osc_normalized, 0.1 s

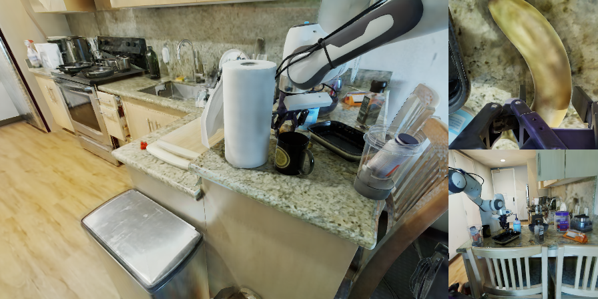R 693 5 18, 7 -4 -100, 44 90 -1, 54. Camera 266 594 381, 69 -51 -52, -60 -80 -2

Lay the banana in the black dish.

[-0.006, 0.003, -0.011, 0.008, -0.032, 0.000, -0.23]
